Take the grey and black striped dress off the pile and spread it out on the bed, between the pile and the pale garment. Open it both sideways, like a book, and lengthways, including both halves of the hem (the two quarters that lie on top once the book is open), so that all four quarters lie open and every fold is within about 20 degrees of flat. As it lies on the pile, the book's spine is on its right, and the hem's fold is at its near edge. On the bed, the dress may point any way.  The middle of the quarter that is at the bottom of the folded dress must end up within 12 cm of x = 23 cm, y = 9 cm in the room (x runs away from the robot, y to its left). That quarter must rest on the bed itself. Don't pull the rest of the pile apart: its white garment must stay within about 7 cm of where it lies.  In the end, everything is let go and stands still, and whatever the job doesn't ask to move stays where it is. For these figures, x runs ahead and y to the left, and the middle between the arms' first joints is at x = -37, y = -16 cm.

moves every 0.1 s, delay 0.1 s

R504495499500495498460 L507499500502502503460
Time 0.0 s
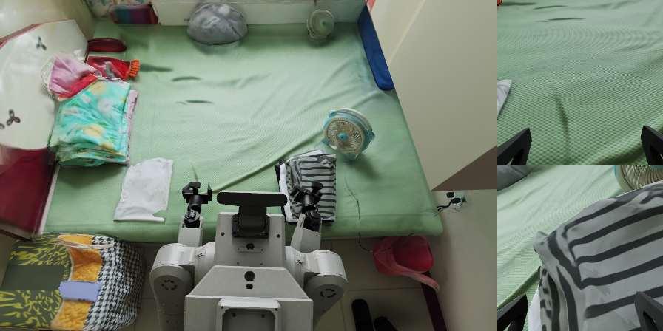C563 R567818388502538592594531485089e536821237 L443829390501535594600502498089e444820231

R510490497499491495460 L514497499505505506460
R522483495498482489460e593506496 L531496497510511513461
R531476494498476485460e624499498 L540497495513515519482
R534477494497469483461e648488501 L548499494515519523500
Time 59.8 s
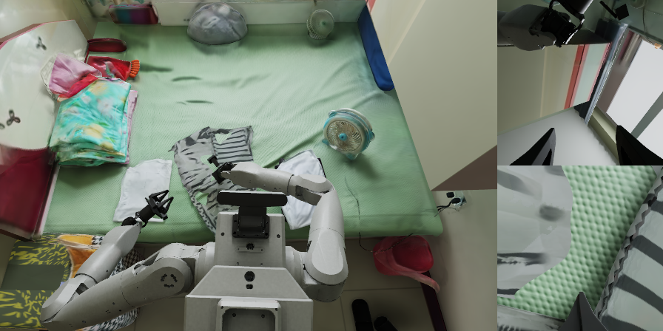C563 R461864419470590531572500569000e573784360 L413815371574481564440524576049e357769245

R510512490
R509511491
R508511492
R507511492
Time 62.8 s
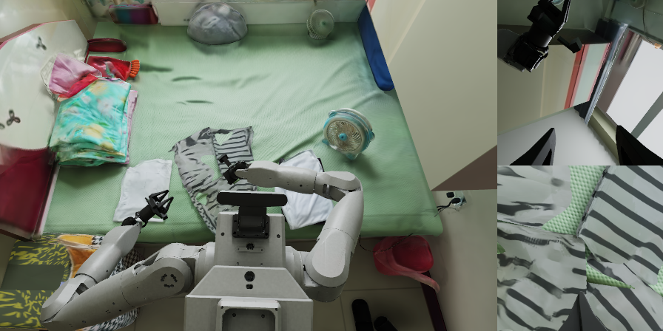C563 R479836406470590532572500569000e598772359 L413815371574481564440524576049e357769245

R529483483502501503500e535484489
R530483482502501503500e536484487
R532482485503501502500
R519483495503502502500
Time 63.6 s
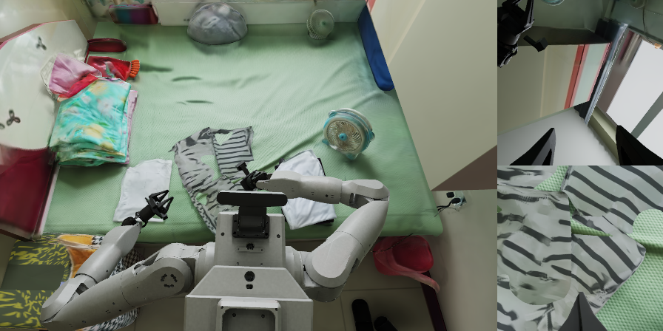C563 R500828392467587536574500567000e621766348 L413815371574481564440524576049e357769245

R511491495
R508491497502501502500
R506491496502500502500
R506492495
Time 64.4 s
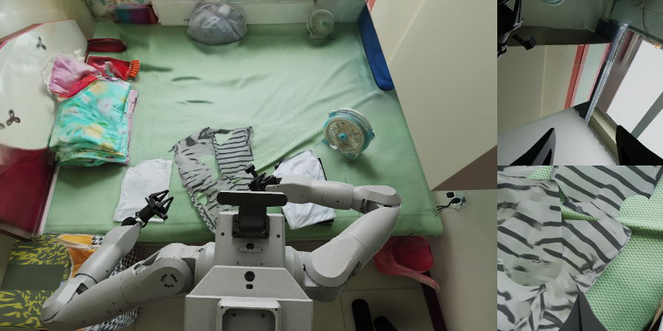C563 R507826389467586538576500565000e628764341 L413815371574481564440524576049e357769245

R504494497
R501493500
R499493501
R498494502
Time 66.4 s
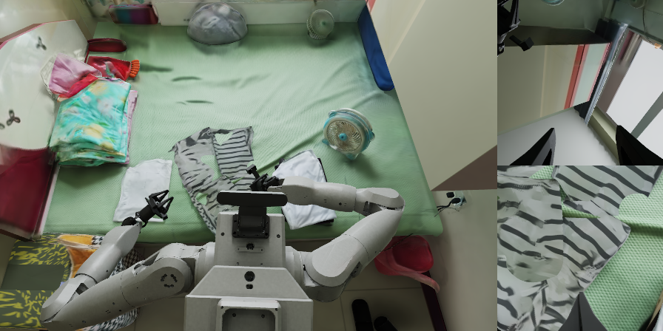C563 R508825388466586539576501565000e630764339 L413815371574481564440524576049e357769245

hold
hold
hold
hold
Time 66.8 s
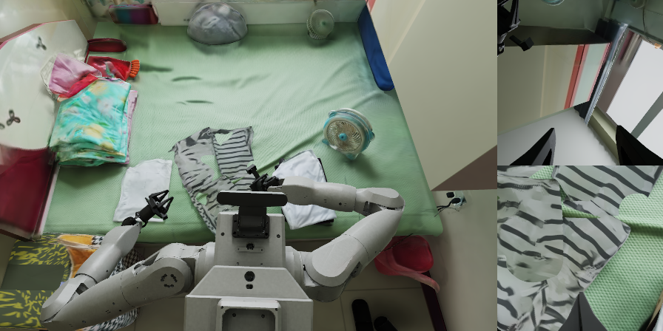C563 R508825388466586539576501565000e630764339 L413815371574481564440524576049e357769245

done
